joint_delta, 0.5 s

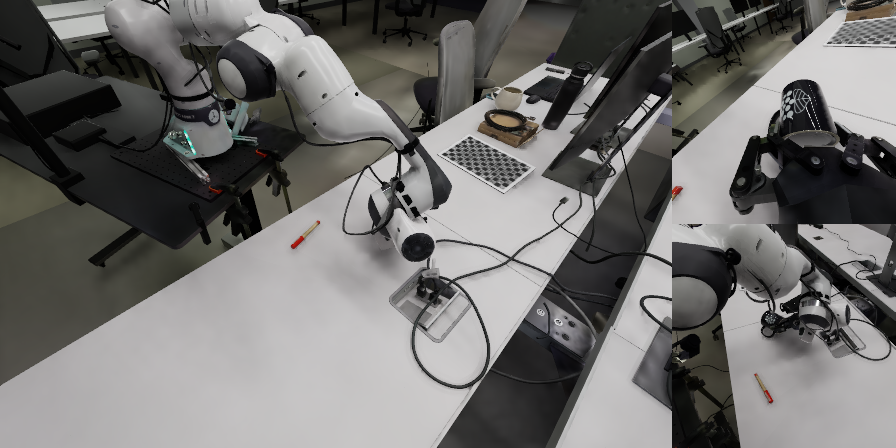R joints -8 80 5 -62 45 101 52, 602 145 35, -32 79 -52, 94 24 -22, 87. Camera 741 -531 681, -32 60 -73, 88 48 0

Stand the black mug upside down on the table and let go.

R504494497492501500501501
